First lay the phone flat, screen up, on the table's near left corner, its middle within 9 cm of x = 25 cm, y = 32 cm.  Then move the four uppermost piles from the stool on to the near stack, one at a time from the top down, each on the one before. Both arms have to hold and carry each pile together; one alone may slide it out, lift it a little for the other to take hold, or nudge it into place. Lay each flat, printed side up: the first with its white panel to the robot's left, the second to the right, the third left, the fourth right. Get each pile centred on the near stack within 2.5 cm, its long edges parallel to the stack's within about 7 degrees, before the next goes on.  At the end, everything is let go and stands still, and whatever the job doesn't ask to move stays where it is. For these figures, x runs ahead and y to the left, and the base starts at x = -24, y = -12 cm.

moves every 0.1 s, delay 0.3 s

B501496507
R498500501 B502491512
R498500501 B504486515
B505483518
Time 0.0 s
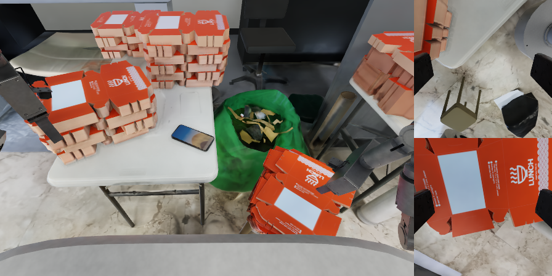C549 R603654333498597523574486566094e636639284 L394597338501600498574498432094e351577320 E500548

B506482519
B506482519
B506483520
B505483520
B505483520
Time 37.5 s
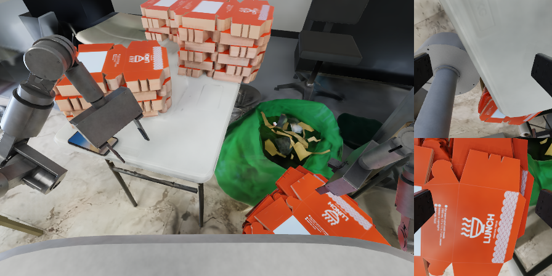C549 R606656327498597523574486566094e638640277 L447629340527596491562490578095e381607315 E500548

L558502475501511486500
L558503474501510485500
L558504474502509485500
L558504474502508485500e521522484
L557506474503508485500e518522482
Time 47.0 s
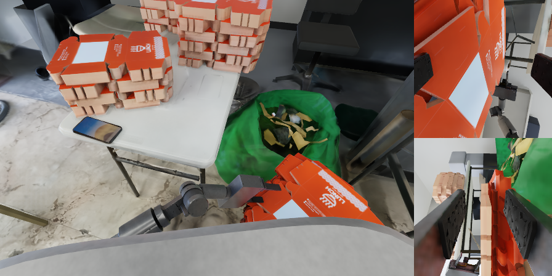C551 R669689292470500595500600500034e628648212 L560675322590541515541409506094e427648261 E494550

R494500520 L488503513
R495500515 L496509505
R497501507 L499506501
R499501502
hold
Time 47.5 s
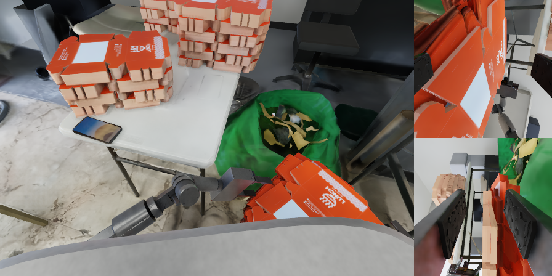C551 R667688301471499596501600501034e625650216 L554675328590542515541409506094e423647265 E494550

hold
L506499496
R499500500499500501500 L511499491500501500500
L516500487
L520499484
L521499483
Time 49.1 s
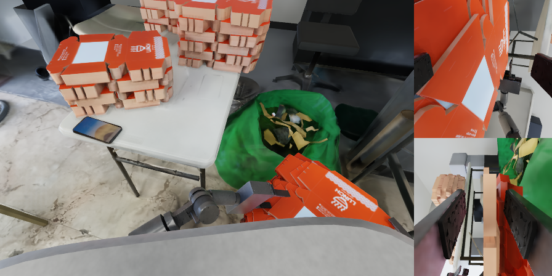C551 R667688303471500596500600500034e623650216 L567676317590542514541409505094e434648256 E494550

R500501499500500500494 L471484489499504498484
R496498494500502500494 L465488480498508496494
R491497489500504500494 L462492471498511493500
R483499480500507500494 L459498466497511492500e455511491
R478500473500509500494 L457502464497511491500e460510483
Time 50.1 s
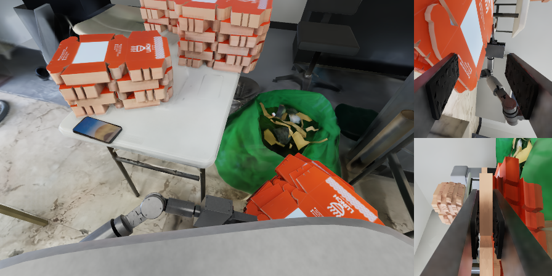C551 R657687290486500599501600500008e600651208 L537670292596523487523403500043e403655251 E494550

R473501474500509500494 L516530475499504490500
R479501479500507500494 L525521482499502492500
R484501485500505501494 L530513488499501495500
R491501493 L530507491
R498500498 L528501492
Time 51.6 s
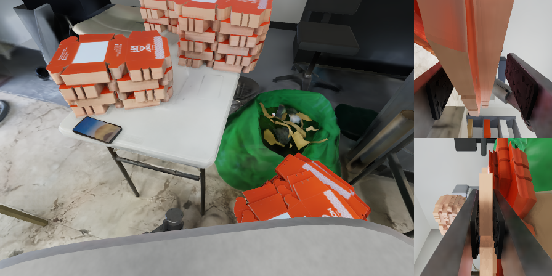C551 R640688273505501600500600499008e573644199 L550689270596502473502400500043e419655246 E494550

L485499504500500500489
L472499508
L462498511
L469499509
L479500506e479500506
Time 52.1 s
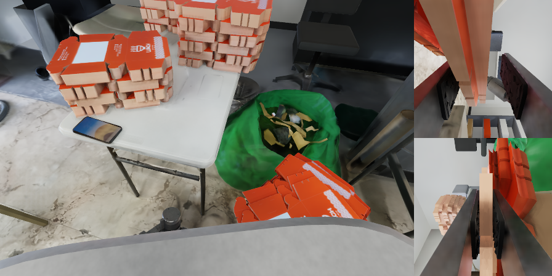C551 R640688273505501600500600499008e573644199 L545688271596501473501400500034e416655246 E494550

L490500503e487499506
L498500500
hold
hold
hold
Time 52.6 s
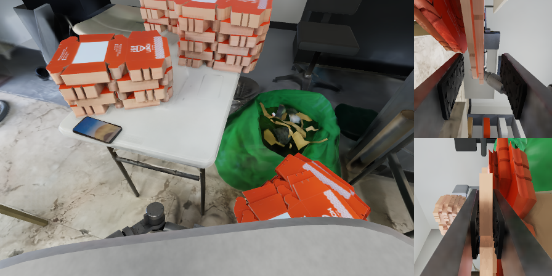C551 R640688273505501600500600499008e573644199 L533688275596502473502400500033e405656247 E494550

L500500500500500500482
L500500500500500500482
L500500500500500500494
hold
hold
hold
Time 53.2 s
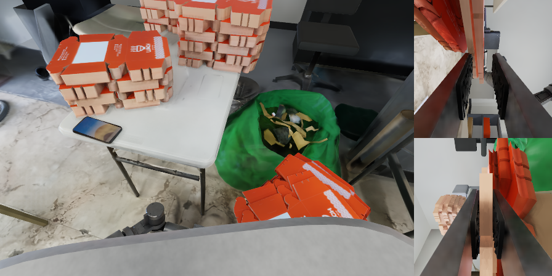C551 R640688273505501600500600499008e573644199 L534688275596502473502400500017e405656247 E494550

L504501499
L508501498
L511500497
L514500496
L514500496
L514500496
L515499496
L514500496
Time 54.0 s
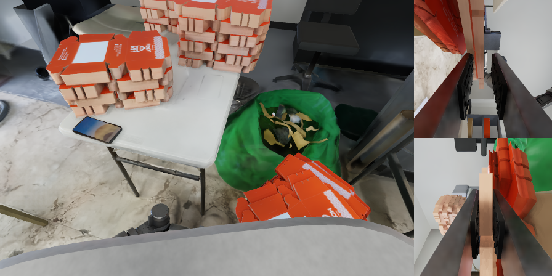C551 R640688273505500600500600500008e573644199 L538688274596502473502400500016e409656247 E494550

L514500496
L515500497
L512500497
L510500497
L506500498
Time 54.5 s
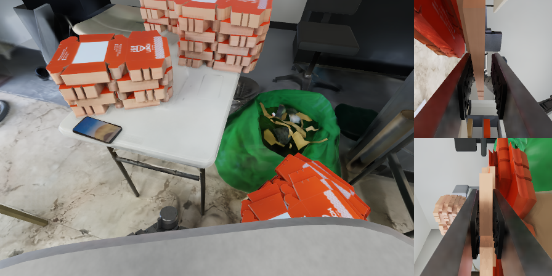C551 R640688273505500600500600500008e573644199 L546688272596502473502400500016e414655247 E494550

hold
Le498499504
Le498499504
hold
hold
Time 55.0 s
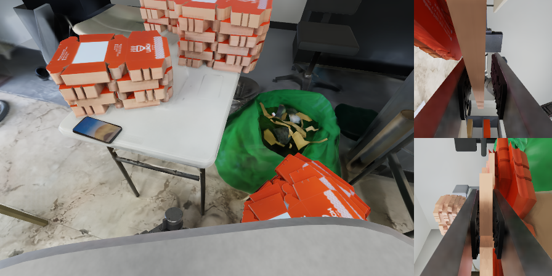C551 R640688273505500600500600499008e573644199 L550688270596501473501400500016e418655247 E494550

hold
L500500500500500500485
L500500500500500500485
L500500501500500500493
L500500500500500499493
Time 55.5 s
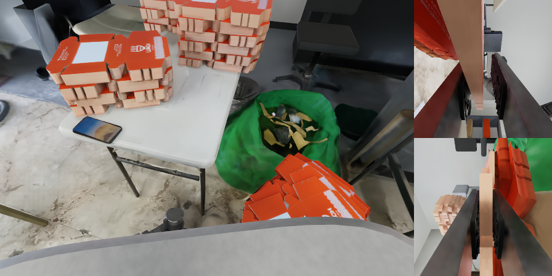C551 R640688273505501600500600500008e573644199 L550687270596501473501400500012e418655247 E494550

L500501500501500500493
hold
hold
hold
hold
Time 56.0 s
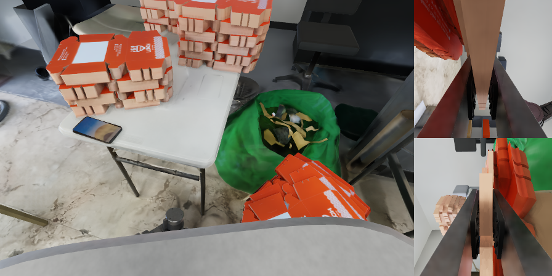C551 R640688273505501600499600500008e573644199 L550687270596501473501400501008e417655248 E494550

R500492502500499499494 L500492501
R499485504500497499494 L500485503
R497470511500492499494 L498471509500499499493
R495457517500488499494 L497458514500498499493
R492451525500483499494 L494452519500497500493
R489450531499480500494e531500484 L492451523500497500493
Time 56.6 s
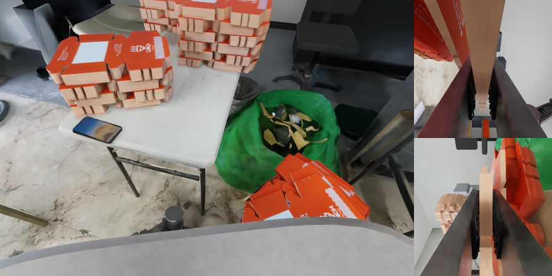C551 R640683275502500600499600500008e573643198 L550682271596501473501400500008e415655248 E494550

R486451534500480499494e537502489 L489453527501497500494e490499506
R484453536500480499494 L486454528501497500493e493499503
R481455538500480500494 L484456528501496500493
R479456539500480499494 L482457529501496500493
R476457540500481499494 L479459530501497500493
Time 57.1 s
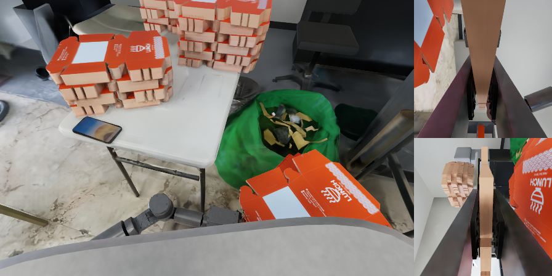C551 R634656290469501595500600499008e586643193 L546656283598500478501400501008e406654253 E494550

R474458540501482499494 L477459531501497500493e492495512
R472460541501483499494 L474460531501496500493e493495510
R470460541500484500494 L473461531501496500494
R466461540500484500494 L470462531500496500493
R464462540501485499494 L467462532501496500494
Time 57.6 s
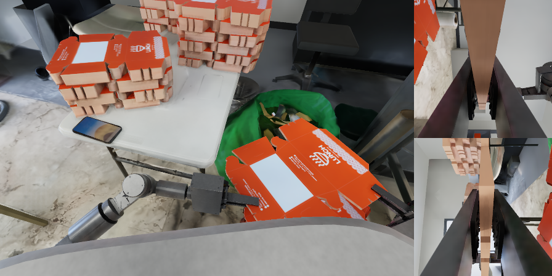C551 R621633312438501578500600499008e610649205 L535633299599500485500400501008e399651261 E494550

R462463540501486499494 L464464533501496500493
R459463539501487500494 L462465533501495500494
R456465537501488500494 L458466533500495500493
R454466536501489500494 L456467534500495500493
R452467536501490499494 L453469535501494500494
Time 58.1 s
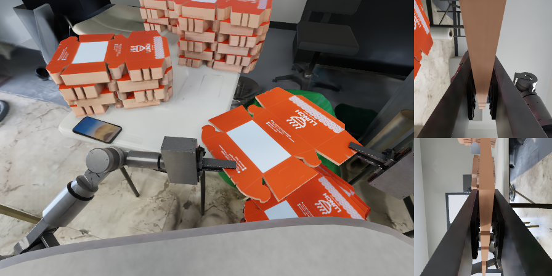C551 R602612335419501558500600499008e628652234 L517612316600500492500400501008e388644271 E494550

R450467534501491500494e486491568 L450469535501493500493
R447470532501493500494e477491561 L447471535500492500494
R445472530501494500494 L446473535501492500493
R444474528501495500494 L444475534501492500494
R444475526501496500494 L442476534501491500493
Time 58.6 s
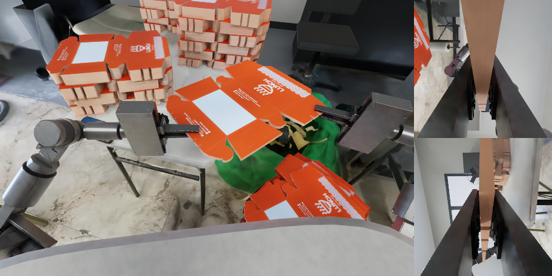C551 R575595354409501542500600498008e627649269 L492595332600500502500400502008e372635278 E494550

R443478524 L441479534501491500494
R442481522 L440481533500490500494
R441483519 L439483532500489500494
R441485517 L439486532501489500494
R441488516501502500494 L439489531500489500494e482490493
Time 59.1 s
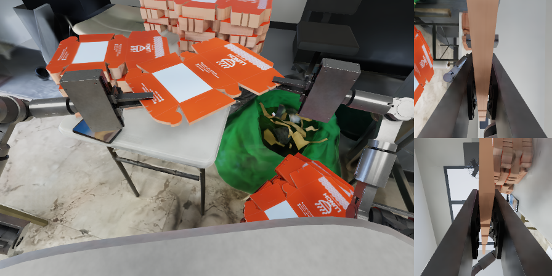C551 R545583369407500537500600499008e610643292 L462583350599500517500400501008e355625278 E494550

R441490515500503500494e453492509 L438490531500489500494
R441492513500503500494e452492505 L438493532500488500493
R440494512501504500494 L439494532501488500494
R440497511501504500494 L439497532501488500493
R441498510500505500494 L439499532500487500493
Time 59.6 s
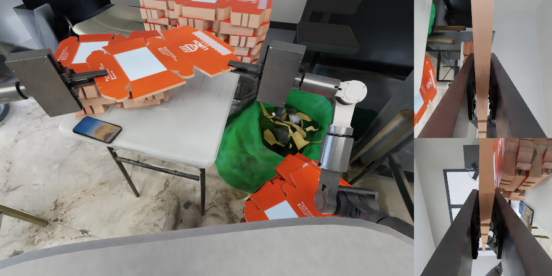C551 R514577379408501540500600499008e588638300 L429577366593501536500400502008e343619274 E494550

R441501509500506500494 L440501532500487500494
R441503508501506500494 L440502533500487500493
R442506509500506500494 L442505535500487500493
R443508509500507500494e476494494 L443507535500487500493e501495506
R443510508501507500494e481494496 L444509537500486500494e504495509
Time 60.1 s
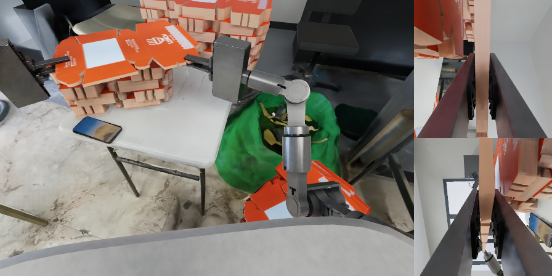C551 R482576386413501549500600499008e566635297 L396577384582501557500400501008e336614271 E494550

R445512510501507500494 L445511538501486500493
R450513509500507499494 L451511536501488500493
R454512508500507499494 L457511533500490500493
R468508505501504500494e493492505 L470507524500493500493
R481505502501502500494e506497513 L483503515501495500494
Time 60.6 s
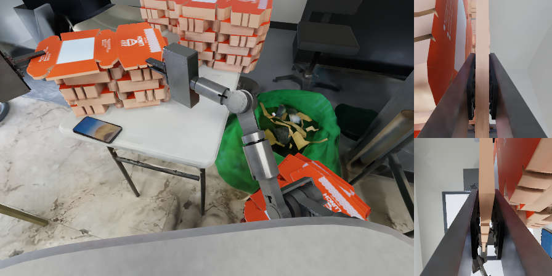C551 R452582391420501561500600499008e552631292 L365583403565501576500400502008e336610274 E494550

R493502502 L493501507
L498500502
hold
hold
hold
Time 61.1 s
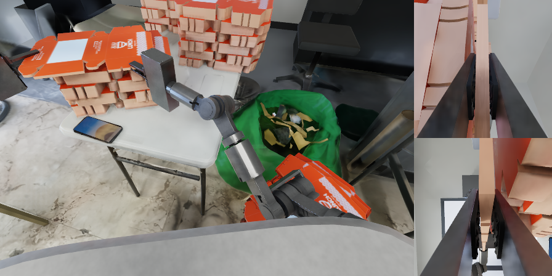C551 R440586393424501565500600499008e546627292 L353586412557501582500400501008e338606279 E494550

hold
R496503499500502500494 L497502506
R493507498500505500494 L496506512500499500493
R490512497500507500494 L496510519500497500494
R488515496500508500494e498503496 L494514524500497500494
R492514497501505500494 L496513516
R497513499501502499494 L499510507
R499507500 L499507502
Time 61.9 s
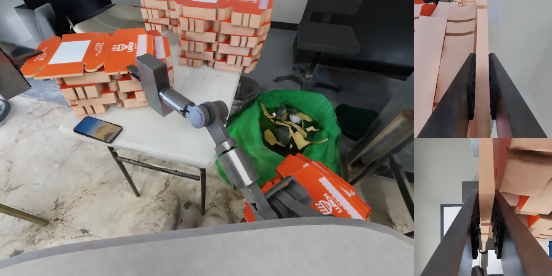C551 R437590392430501571500600499008e542628288 L351590419555501583500400502008e340604282 E494550

R500502500e504501504
Re505501505
hold
hold
R500501500500500500540 L500501500500499500540
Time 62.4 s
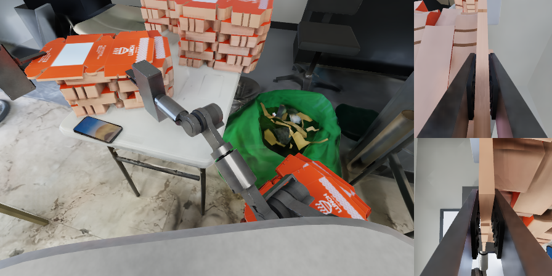C551 R435592392432500574500600500008e543629288 L351593422555500584500400500008e342602286 E494550

R500501500500500500540 L500501500500499500540
R500500500500500500540 L501501500499500499540
R500500500500500500540 L500500500499500499540
R500501500500500501535 L500501500500500500534
R500500500500500500514 L500500500500500500513
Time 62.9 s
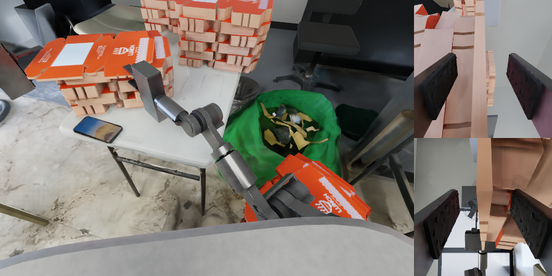C551 R435593392432500573501600500053e544629288 L350592422554500584501400500053e342603286 E494550

hold
hold
hold
hold
R502500498 L496500494
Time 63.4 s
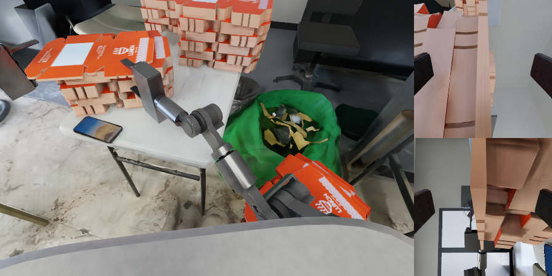C551 R435593392432501573501600499094e544629288 L350593422554500584500400500094e342603285 E494550

R505500495 L493499488
R509498490 L486498477
R512497486e514510501 L479498468
R513498486e517510504 L477499467
R514499488 L478499468
R504492492498501499500 L486493481498501502500
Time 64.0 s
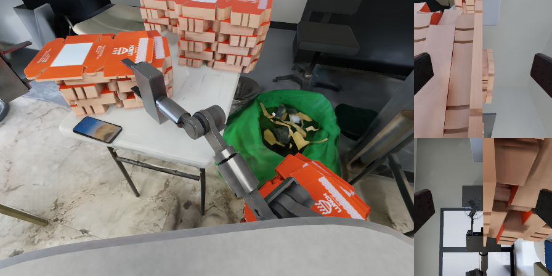C551 R437592388432500573500600499094e544630286 L347592415554500584500400500094e339605280 E494550

R493488495497500497500 L494488493496502503500
R482479498495500496500e488474527 L499478502495503504500
R475472500494500494500e485460538 L501474507493504505500
R483476504497500494500 L504477509495503504500
R491483505497499497500 L507483509497502503500
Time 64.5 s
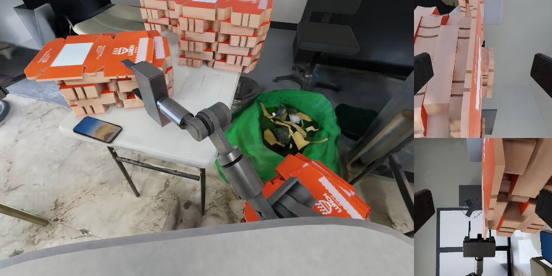C551 R439588383432506573503600495094e546630288 L339587404556505583503400504094e331604273 E494550

R503492511e510486524 L513493510499500502500
R511497517500498500500e520494524 L517498512500498500500
R515500520 L520501512
R515500519500498500500 L520500512500498500500
R514501519500497500500 L520501513
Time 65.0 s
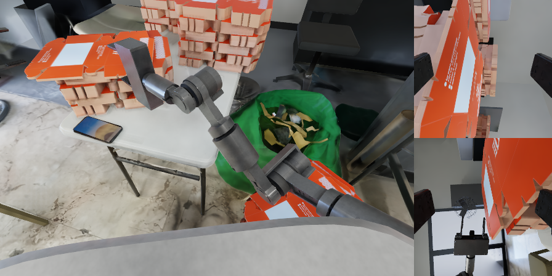C551 R434579386431514571509599489094e544617302 L342578409557514581508401511094e329592278 E494550

R515500519 L520501513500498501500
R513500516500499500500 L517500511
R510500513500498500500 L514501508500499500500
R505500507 L508501504
R502500502 L502501501
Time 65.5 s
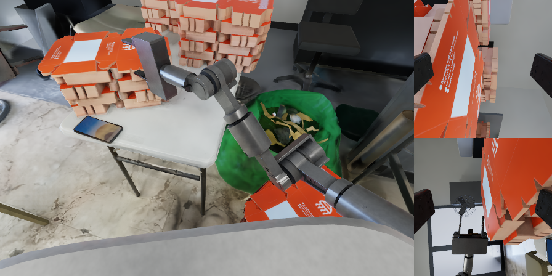C551 R441580396429514569510599490094e553616310 L352578416554514583508401511094e332596281 E494550

hold
hold
R504496495 L497497495500500500460
R509493491 L494493489500500500460
R518486484 L489487480500500500460
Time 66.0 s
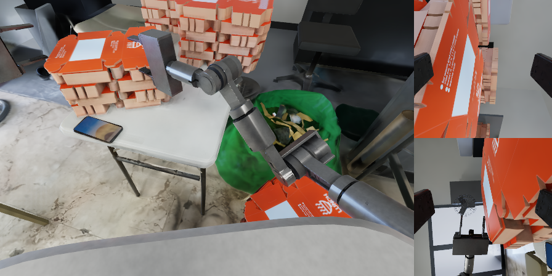C551 R443580399428514568510599490094e556615313 L355579418553514584508401511094e333596281 E494550

R526479478 L483479473500500500460
R530491483499498500500 L491488471500502500476
R531505490497496500500 L501500471500504500492
R541519492496495501500e532523495 L511513464500507499500
R550528491495494501500e540530489 L520521457500510499500
